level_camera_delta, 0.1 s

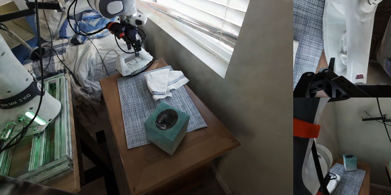R -133 445 765, -7 100 5, -55 -8 83, 82. Camera 552, -9 73 67, 99 13 0

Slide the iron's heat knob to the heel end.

R511501504521501511506
